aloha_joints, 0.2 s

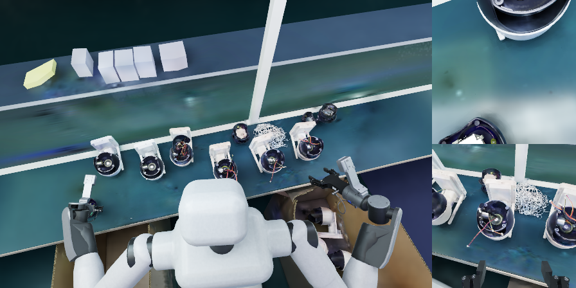R joints -53 29 79 -126 33 43 68, 259 -428 290, 76 32 -57, 37 -93 -2, 70. L joints 32 43 -35 -101 -3 58 -41, 293 576 50, 38 17 -91, -6 -98 -21, 23. Camera -131 18 1223, 53 -4 -85, -9 -100 -1
[0.564, 0.748, -0.617, -1.764, -0.050, 1.009, -0.718, 0.32, -0.934, 0.506, 1.370, -2.192, 0.582, 0.747, 1.183, 1.00]

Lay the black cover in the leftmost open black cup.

[0.545, 0.739, -0.592, -1.732, -0.046, 0.986, -0.703, 0.31, -0.934, 0.506, 1.370, -2.192, 0.582, 0.747, 1.183, 1.00]
